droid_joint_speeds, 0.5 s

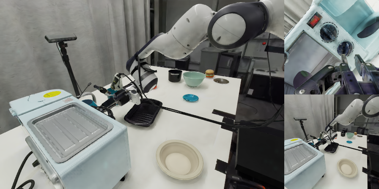R joints -1 60 -4 -78 95 104 89, 761 184 98, 27 95 -17, 64 -31 -70, 20. Camera 291 499 452, 50 -73 -46, -83 -55 -3

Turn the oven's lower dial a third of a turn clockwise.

[0.02, 0.02, 0.03, 0.03, 0.01, 0.05, 0.13, 0.77]
